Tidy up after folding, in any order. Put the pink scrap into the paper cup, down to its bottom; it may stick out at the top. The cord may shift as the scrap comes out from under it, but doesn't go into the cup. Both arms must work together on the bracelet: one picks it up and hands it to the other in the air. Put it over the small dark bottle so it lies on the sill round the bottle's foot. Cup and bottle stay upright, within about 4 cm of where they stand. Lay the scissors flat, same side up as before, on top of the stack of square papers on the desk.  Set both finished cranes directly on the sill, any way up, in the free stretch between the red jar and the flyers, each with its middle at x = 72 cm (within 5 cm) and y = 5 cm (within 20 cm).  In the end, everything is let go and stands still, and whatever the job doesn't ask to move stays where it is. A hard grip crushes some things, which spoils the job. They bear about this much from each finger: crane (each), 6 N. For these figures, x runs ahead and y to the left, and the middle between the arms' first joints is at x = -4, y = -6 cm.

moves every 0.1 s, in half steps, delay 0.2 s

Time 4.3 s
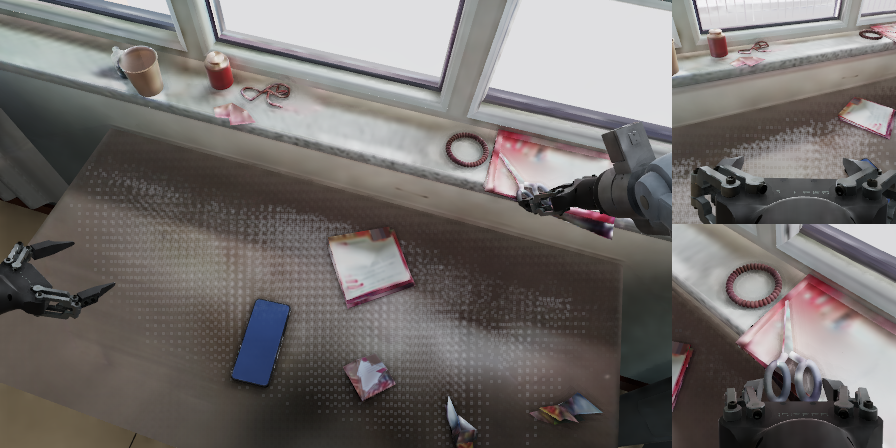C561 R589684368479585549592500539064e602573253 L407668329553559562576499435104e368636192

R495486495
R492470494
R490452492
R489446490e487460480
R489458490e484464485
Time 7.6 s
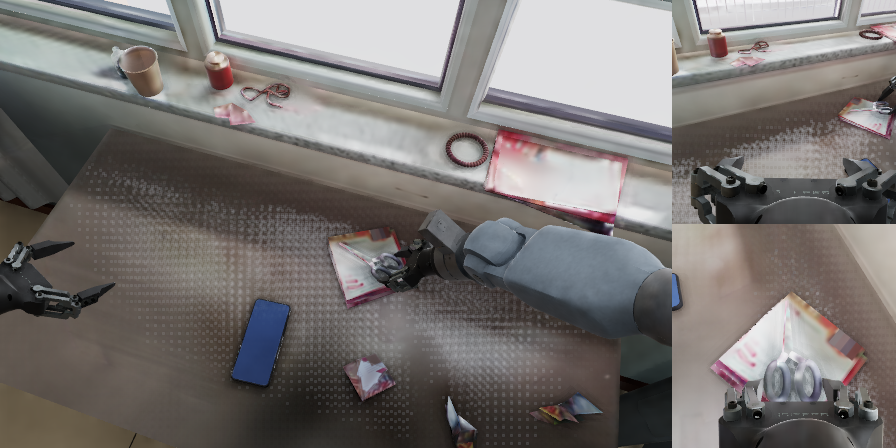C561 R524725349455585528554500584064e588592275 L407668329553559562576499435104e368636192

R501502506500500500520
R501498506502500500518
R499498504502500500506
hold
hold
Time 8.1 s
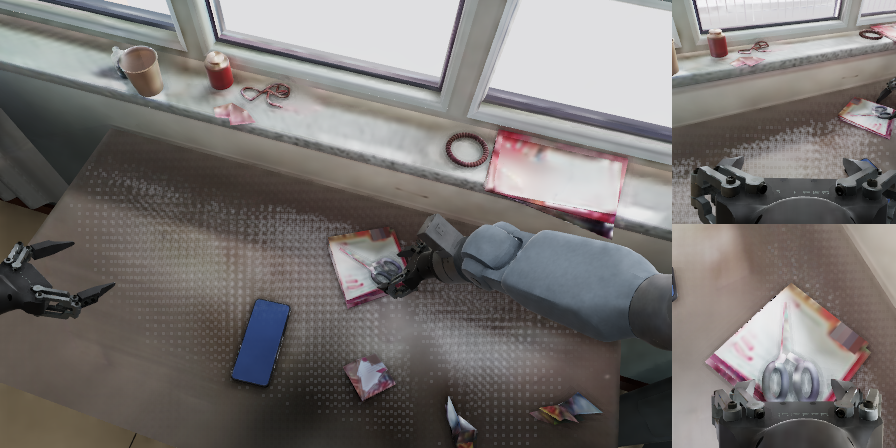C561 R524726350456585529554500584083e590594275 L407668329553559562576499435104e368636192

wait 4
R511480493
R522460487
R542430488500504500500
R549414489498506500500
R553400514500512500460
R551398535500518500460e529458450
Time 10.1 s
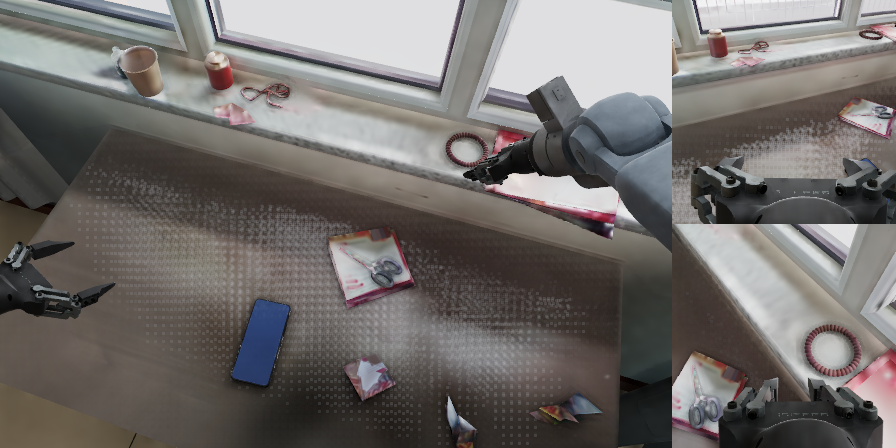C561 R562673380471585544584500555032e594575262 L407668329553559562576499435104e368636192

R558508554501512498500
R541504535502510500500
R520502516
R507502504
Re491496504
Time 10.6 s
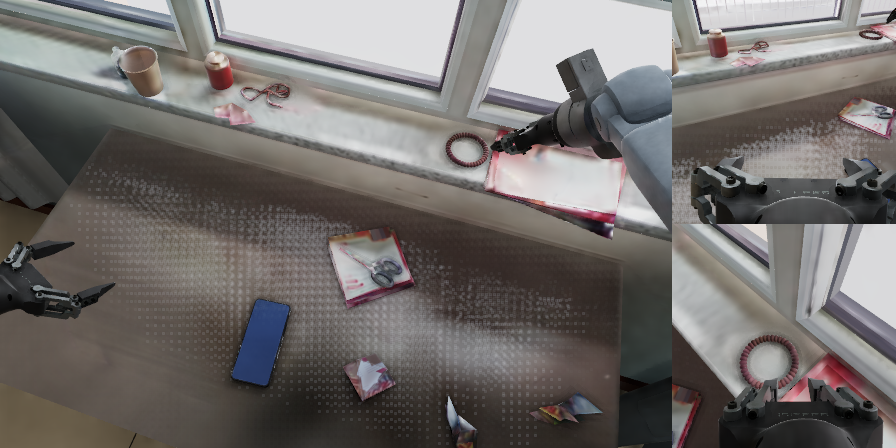C561 R574674391476584548589500546032e589580270 L407668329553559562576499435104e368636192

Re491496504
hold
R502496501
hold
hold
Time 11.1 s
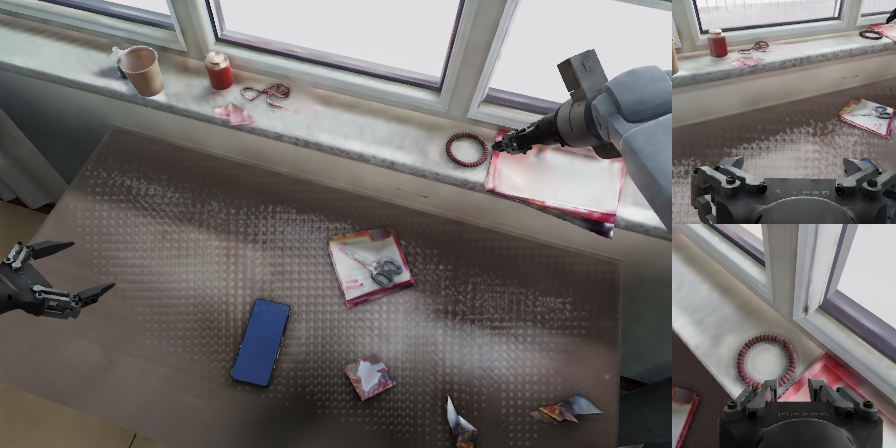C561 R574675391476585548589500546032e588580270 L407668329553559562576499435104e368636192

hold
hold
hold
hold
R493512512
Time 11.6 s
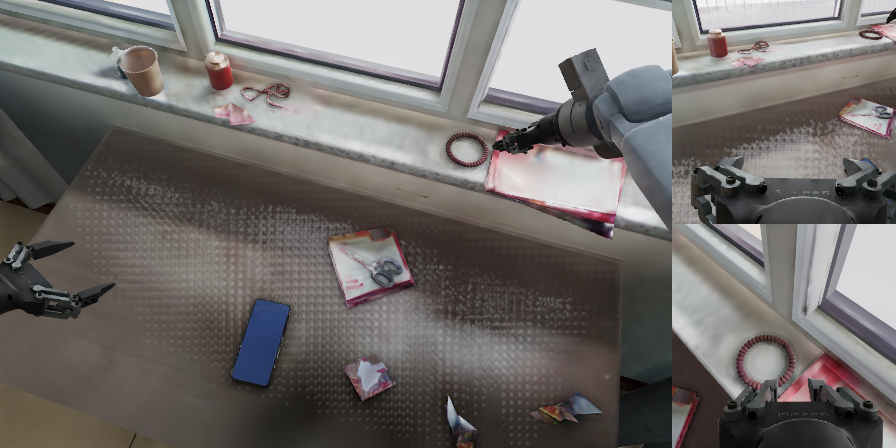C561 R574674392476584548589500545032e587582272 L407668329553559562576499435104e368636192

R488522526
R481536533
R484538535
R488534527
R491530521
R495524514
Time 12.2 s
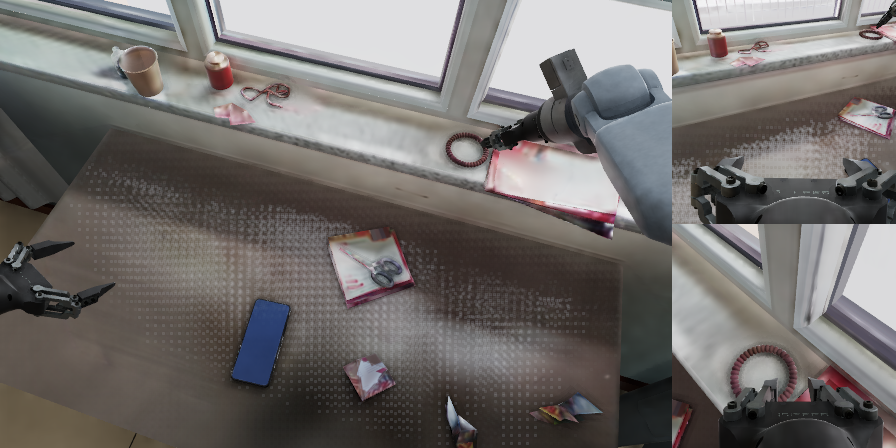C561 R571681399476585548589500546032e583587277 L407668329553559562576499435104e368636192

R495520505
R498512500498500500468
R498506500498500500468
R500504500500500500479
R502506500500500500491
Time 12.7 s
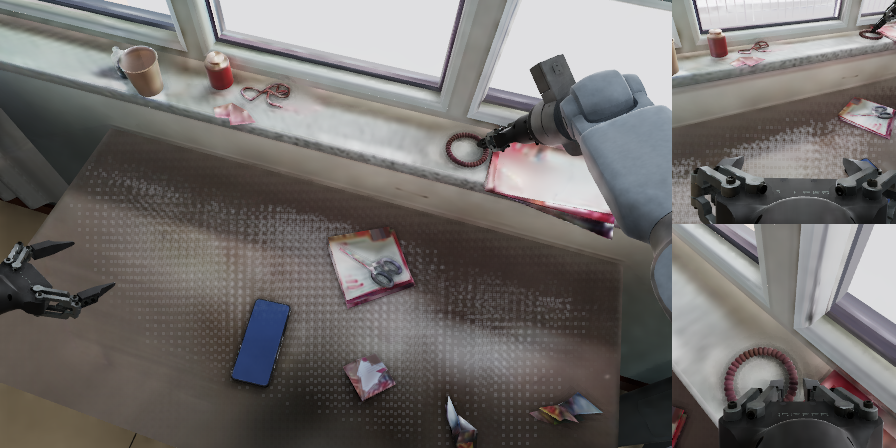C561 R570685401475585547589500546009e581591279 L407668329553559562576499435104e368636192

R501506498500500500491
R501506498498500500491
R496488493
R491472490
R485454489
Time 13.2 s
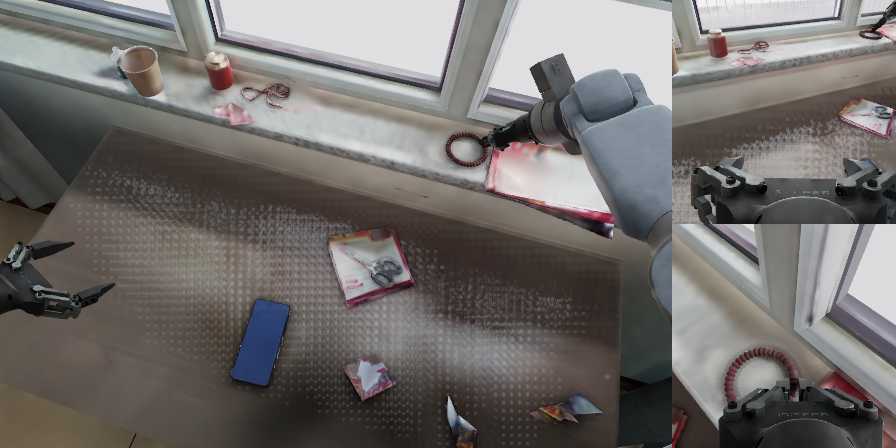C561 R570685400476585547589500546009e581590279 L407668329553559562576499435104e368636192

R483444490
R486456491
R490470494
R495490495
R498494499
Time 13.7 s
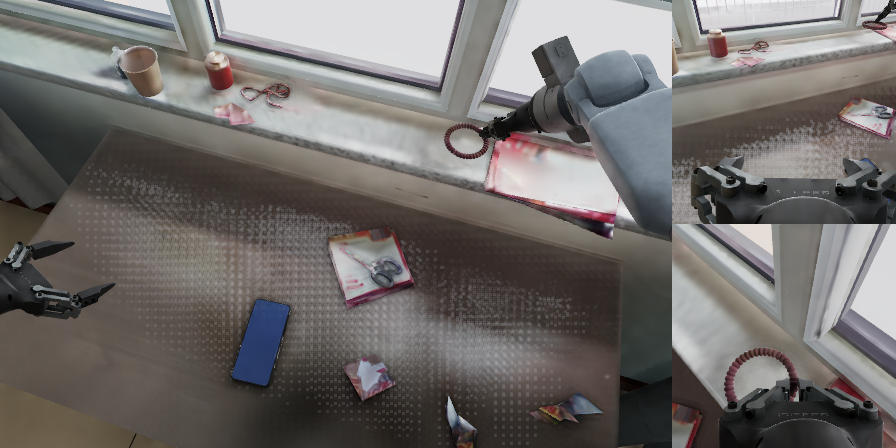C561 R567675398476585547589500546009e582583276 L407668329553559562576499435104e368636192

Re494492499
Re494492499
hold
R496498501
hold
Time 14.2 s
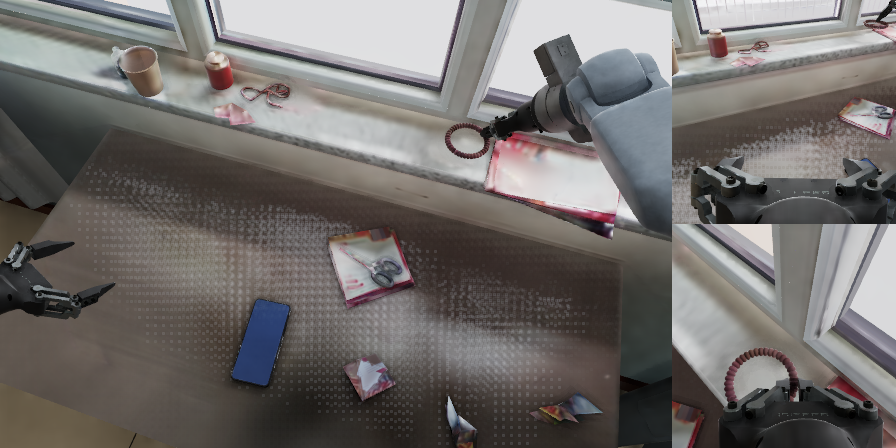C561 R567674397476585547589500545009e581582276 L407668329553559562576499435104e368636192

hold
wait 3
R486498493 L514498505505506503460
R472496486 L527498510508510506460
R448494471 L556496518513520513460e477464524
R433492460 L573494524521528518462e469458536
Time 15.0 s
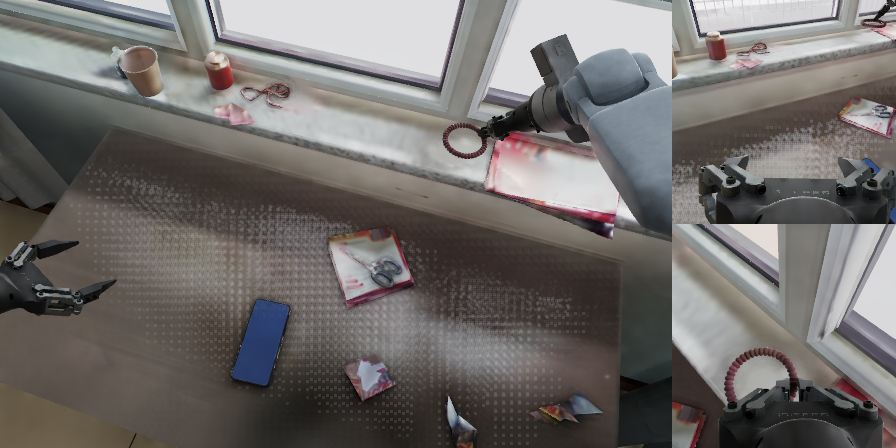C561 R564674397476585547589500546009e581579275 L409667330553558562574503433076e366634195

R408490448 L601496528526540525474
R396492440 L619494536534548531486
R390492435 L633490541536552531500
R393492437 L633490541536552531500
R405492446e478462485 L631490541536550531500
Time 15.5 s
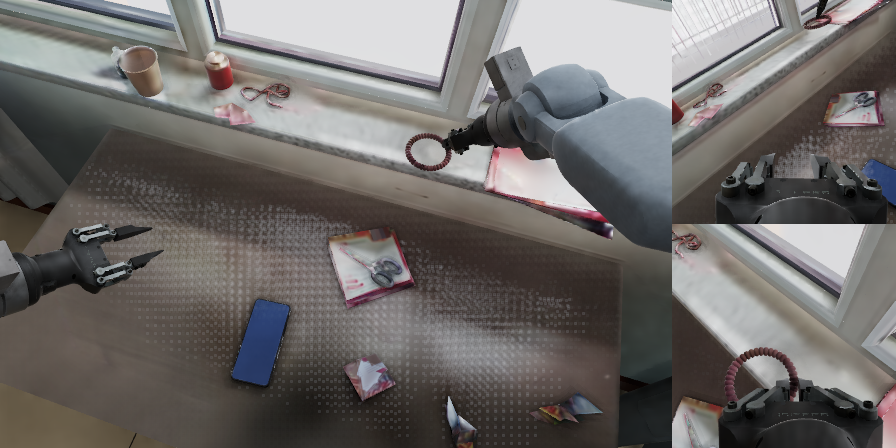C561 R542671385476585548589500545009e580570270 L435665340561556556541538417039e358628213

R415494452e475466489 L630488539536550531500
R447496467 L627490540536550533500
R466498477 L623490543536550533500
R481498488 L624490545536550531500
R484498492 L622490547536550531500
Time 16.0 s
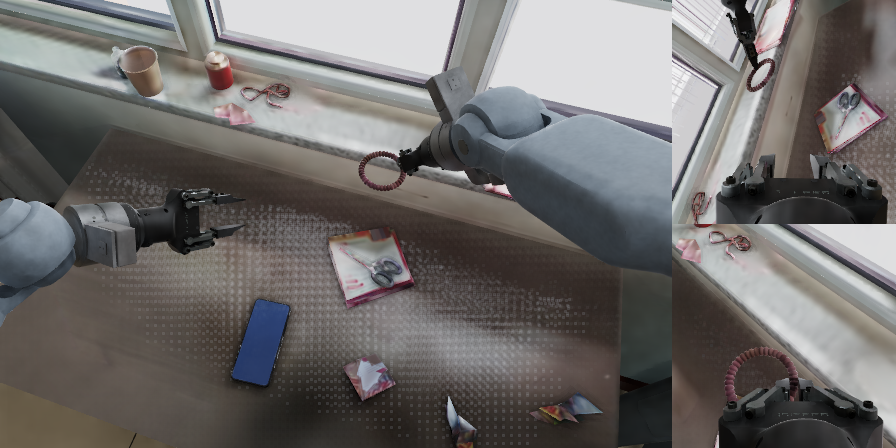C561 R526669376476585547589501545009e577563267 L469663350568558545487570430039e355619251

R491498496 L609492544534544529500
R495500497 L598492541531538526500
L565492530520524516500
L536494520511514510500
L518496514506508507500
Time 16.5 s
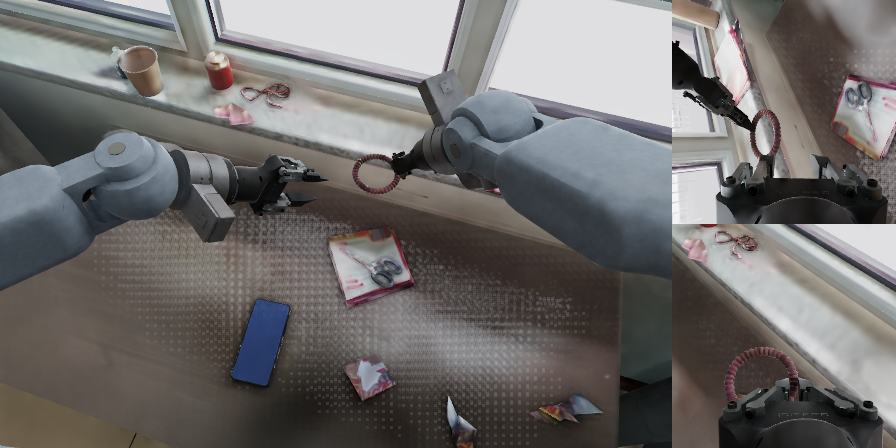C561 R524669375475585547589501546009e576562267 L496661359569563536448578464039e365608283

L514494509505506503500
L512496507505504503500
L514496507505506503500
L509496504
L501496506
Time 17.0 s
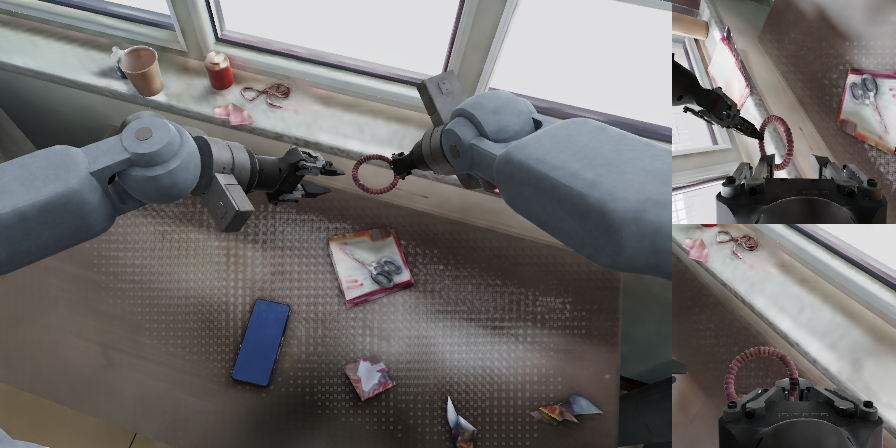C561 R523669375475585547589500546009e576562267 L500661361568564535443577470039e369606289

L500498502
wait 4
L512512507
L524528515
L529540518
L527542520
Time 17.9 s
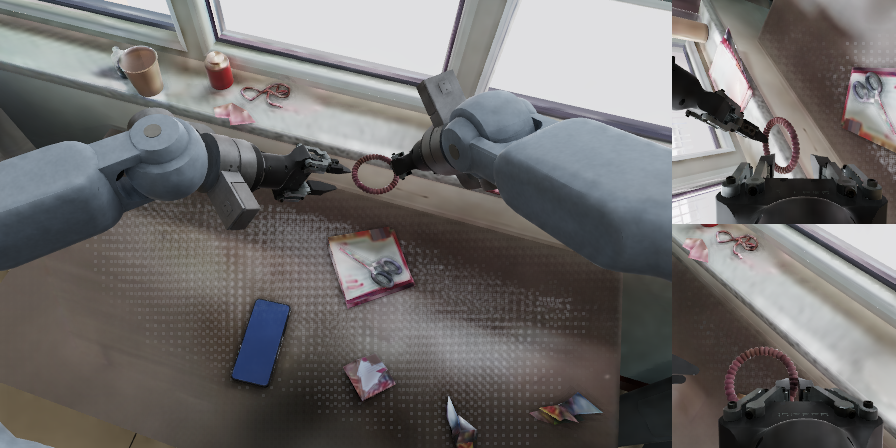C561 R523669375475585547589500546009e576562267 L504663363569564535443577472039e373606293

L522532515
L513526511
L506516507498498500461
L499510504498498500461
L496506501500498500473
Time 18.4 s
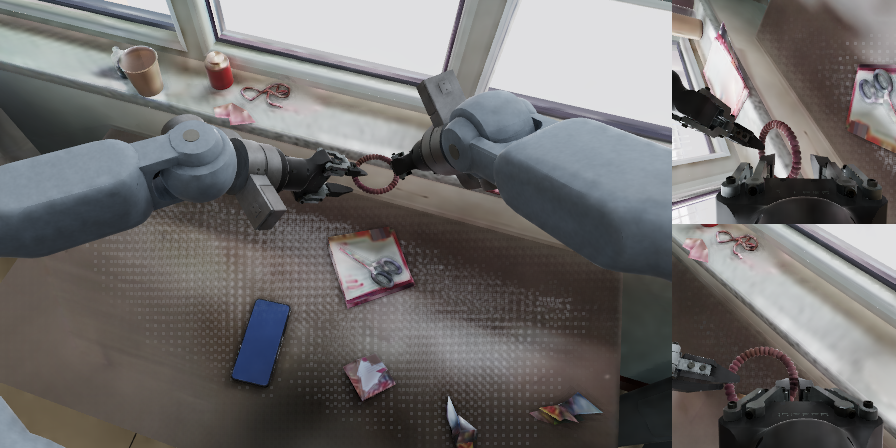C561 R523669375475585547589500546009e576562267 L509668366569564535443577471028e377606298

L498502500500500500491
L498502500500500500491
L498502500500500500491
hold
hold
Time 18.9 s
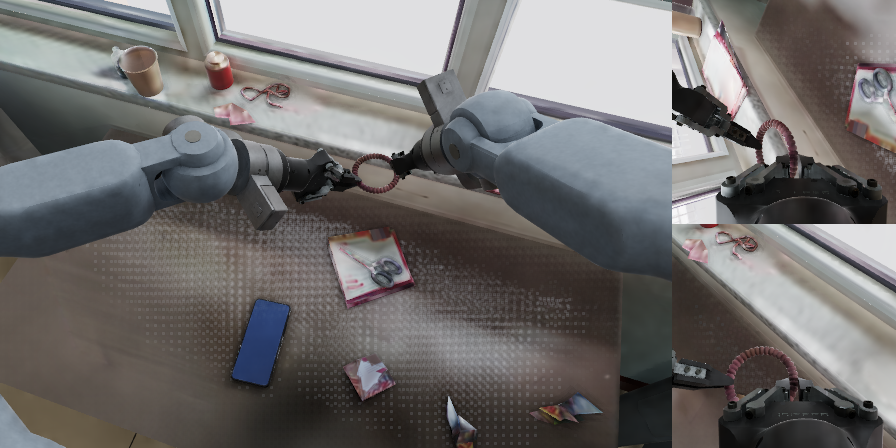C561 R523669375475585547589500546009e576562267 L508668366569564535443577471010e377606298

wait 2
R500500500500500498521
R500500500500500498521
R500498502502500500517
R501496504502500500506
R508478490
R513458478
R535454455502500500530 L482498504500496500491
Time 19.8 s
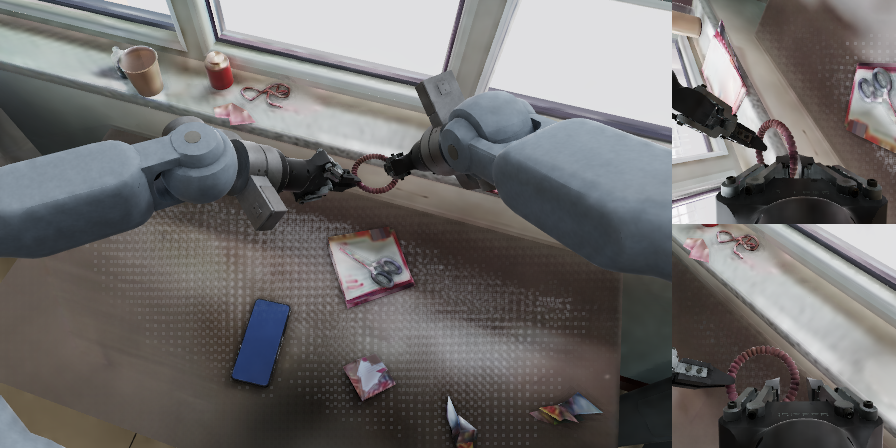C561 R524668374476585547589500546029e578561264 L508669366568564535443577471010e376606297

R549464431500500500530 L463494511500492500491
R568492414498500500521 L430488518500488502491
R575514406498498500506 L411482523500486500491
R580526403e546480417 L394478529500482500491
R576524404e538480415 L388476531500480500491
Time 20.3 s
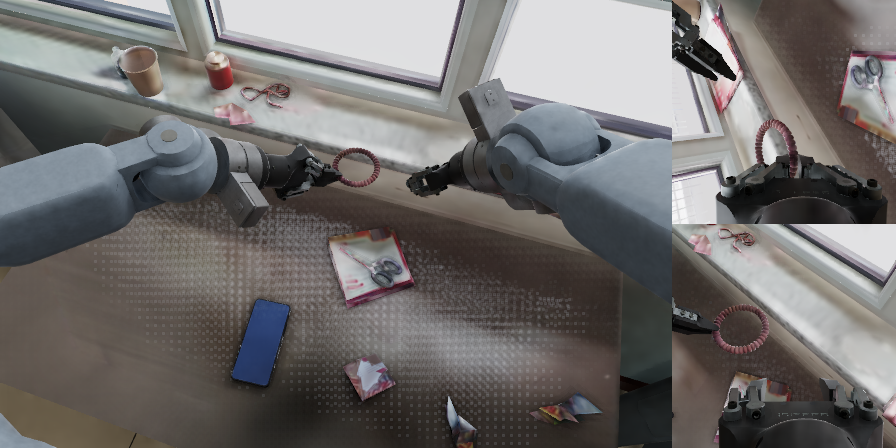C561 R538661357476585547589499546058e587555248 L495667370565564541446577466010e371607290

R572520411 L386474531500480500491
R567518416 L385472533502482500491
R545512440 L384472542502480500491
R529510458 L381476546502478500491
R517506475e495486479 L384478550502480500491
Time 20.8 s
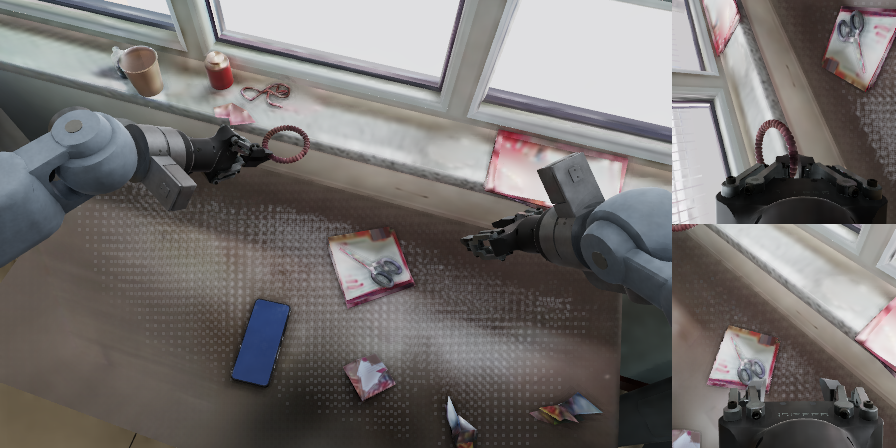C561 R556666337476585547589500546059e597553231 L464662379556565551452576456010e360611275

R511504485e485482489 L383482552500478500491
R504500493 L385482560502478500491
L385484562502478500491
L386488566500478500491
L389490569502478500491
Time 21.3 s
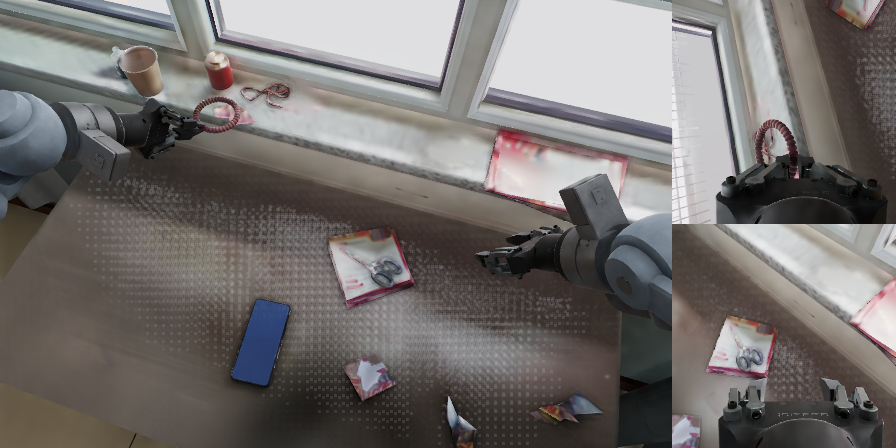C561 R558666334476585547589500546059e598551226 L435659392545565561461576448010e357614267

Re482486504 L390494575502478500491
Re481484505 L393498577500478500491
L395502578500478500491
L393504579500480500491
L391506579500478500491
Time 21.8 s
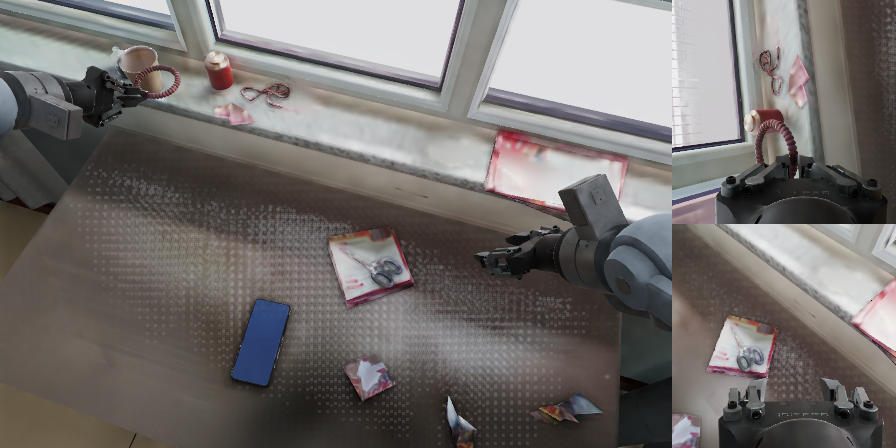C561 R558666334476585547589500546059e596550227 L408658411533564569472577442010e359612272

L390506581500476500491
L398506573500480500491
Re486488503 L403504568500482500491
Re484488504 L424504551500484500491
L445502536500488500491
